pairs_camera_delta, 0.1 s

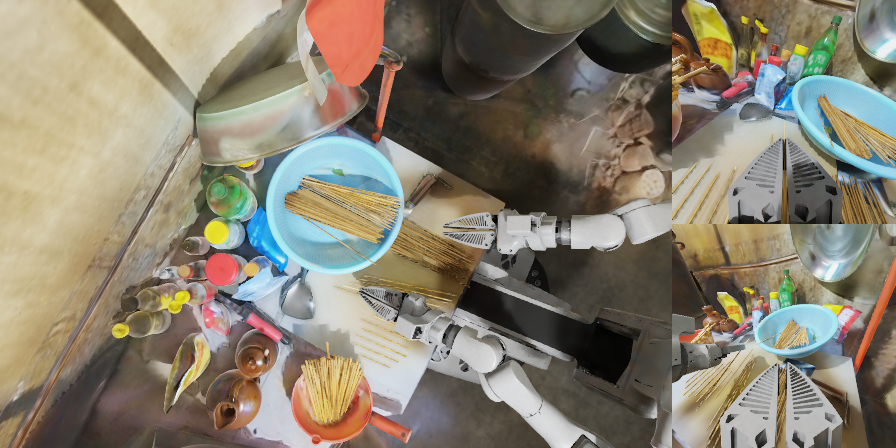R 272 15 1218, -89 -1 46, 9 -98 16, 12. L 73 173 1294, -77 -34 54, 27 -94 -20, 2. Camera 1379, 0 -7 -100

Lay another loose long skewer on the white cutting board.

R: position x=+0 y=+0 z=+0 grip=+1 | L: position x=+2 y=+1 z=+19 rotation rx=-0.3 ry=+0.0 rz=+0.2 grip=-2
